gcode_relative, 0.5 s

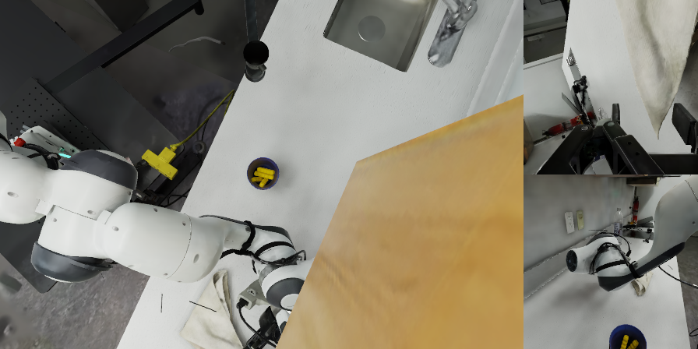R 704 32 62, 5 -92 -40, 22 40 -89, 55. Camera 480 344 966, -5 5 -100, 74 68 0

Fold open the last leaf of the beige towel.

G91 G1 X-11.5 Y1.6 Z30.0 A-10.3 B-11.9 C-2.7 S55.1
